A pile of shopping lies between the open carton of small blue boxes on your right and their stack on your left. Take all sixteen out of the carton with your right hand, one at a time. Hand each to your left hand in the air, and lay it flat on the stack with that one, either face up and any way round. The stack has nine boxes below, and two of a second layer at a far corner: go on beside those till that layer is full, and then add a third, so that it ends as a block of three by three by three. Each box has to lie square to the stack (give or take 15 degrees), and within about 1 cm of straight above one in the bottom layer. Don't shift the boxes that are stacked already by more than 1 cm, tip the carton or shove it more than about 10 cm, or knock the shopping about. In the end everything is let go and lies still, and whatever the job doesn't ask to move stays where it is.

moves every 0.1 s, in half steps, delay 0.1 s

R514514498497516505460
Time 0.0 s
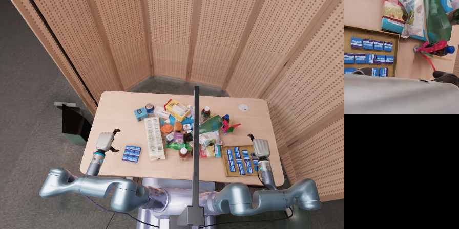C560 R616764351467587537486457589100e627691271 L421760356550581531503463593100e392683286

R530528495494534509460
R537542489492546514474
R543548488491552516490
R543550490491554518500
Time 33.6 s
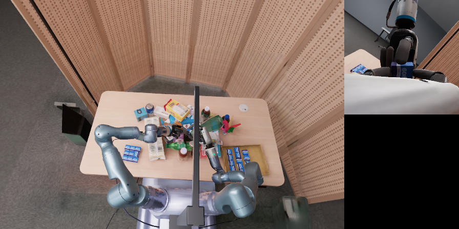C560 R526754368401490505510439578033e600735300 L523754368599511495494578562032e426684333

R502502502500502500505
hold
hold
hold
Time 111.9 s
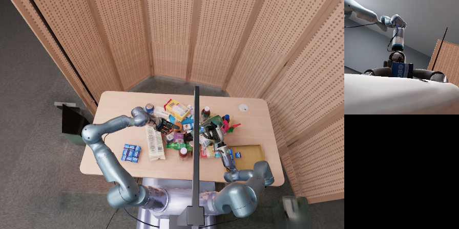C560 R542744368415448491516460590032e606727299 L510741369599513492492588546051e422669326

R417490501511476514490 L567500500494494489500
R443492502505490507490 L551498501
R462496501 L534498498
R484498503 L517500503
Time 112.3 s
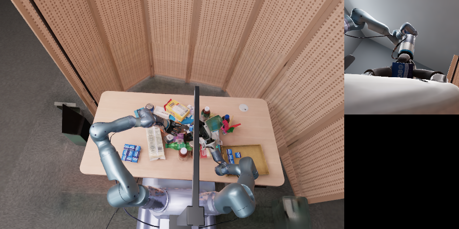C560 R528742368423442475506454589032e595734306 L522741368600504496498591541051e426673330

R494498501 L507498503
L501500504
hold
hold
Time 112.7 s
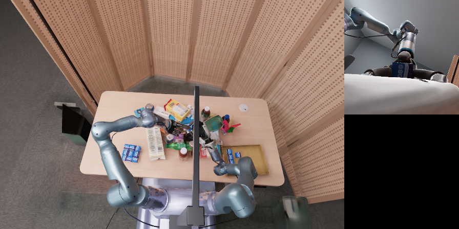C560 R526742368423442475506454589032e594734306 L523741368600504495498591541051e428673331

hold
hold
L502500502500500500460
L504500501500500500460
L502500500500500500484
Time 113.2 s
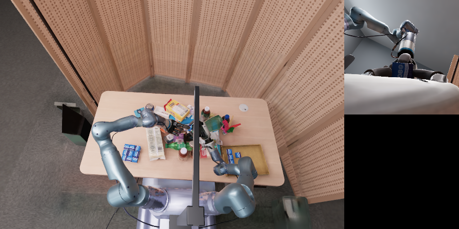C560 R526742368423442475506454589032e594734306 L524741368600504496498591541033e428673331

L500500500500500500485
L500500500500500500485
L500500500500500500485
R498500500500500500524
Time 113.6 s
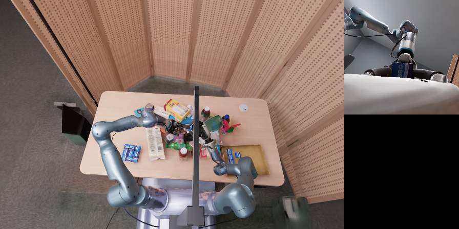C560 R526742368423442476506454589032e594734306 L524741368600504496498591541033e428673331

R498500500500500500524
R498500500500500500512
R500500500500500500505
hold
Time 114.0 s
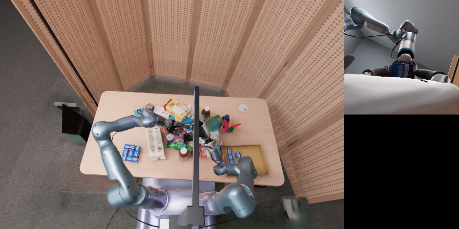C560 R526742368423442475506454589043e595733306 L524741368600504496498591541033e428673331

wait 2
R524502500499500496500 L480500502503504504490
R546504498498502490500 L460500505505506507490
R579510496497508470500 L436502515514512520490
R594516491494510454500 L422502520524522530490
R606520493493512446500 L418504529528524532490
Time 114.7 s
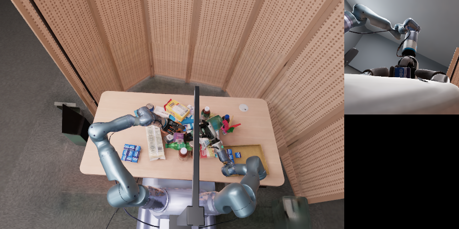C560 R537743367414453478502455589043e603726304 L515742369598515487493587549033e425672329

R602524490493512446500 L418508531528524532490
R601528488493512446500 L416512529530524533490
R599532486491512449500 L413516528530526533490
R597536487491512449500 L412524522530526533490
